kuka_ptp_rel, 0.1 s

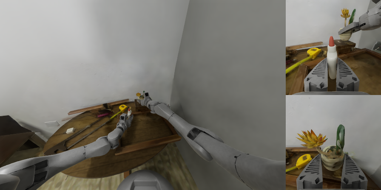R joints -17 -11 -41 -76 36 -29 -19, 790 30 172, 86 29 -42, 32 -95 1, 96. L joints 32 51 64 -100 -54 -9 35, 635 151 79, 92 -17 -34, -18 -98 0, 38. Base. Camera 50 22 706, 84 0 -54, -1 -100 0

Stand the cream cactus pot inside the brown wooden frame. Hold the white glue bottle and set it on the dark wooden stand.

R: PTP_REL {A1 -0.73, A2 -0.55, A3 0.28, A4 -2.25, A5 0.40, A6 -1.23, A7 -0.85}
R: GRIP(86.9)
L: PTP_REL {A1 -0.17, A2 0.56, A3 -0.21, A4 -1.06, A5 -0.34, A6 0.56, A7 0.36}
L: GRIP(28.2)
